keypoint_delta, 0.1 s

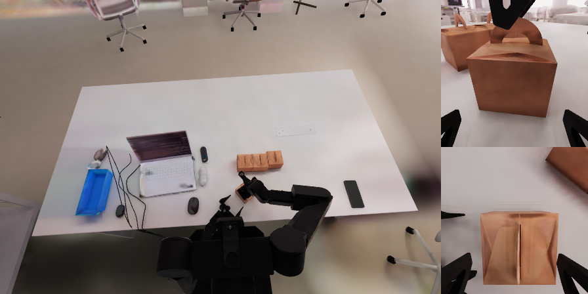R 129 1186 332, -19 95 24, 80 0 61, 84. L 68 1269 271, 69 10 72, 72 1 -69, 99. Camera 1311, -2 89 45, 100 2 0

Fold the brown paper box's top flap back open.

R498499506502502491509502497 L506500505500500501499500500
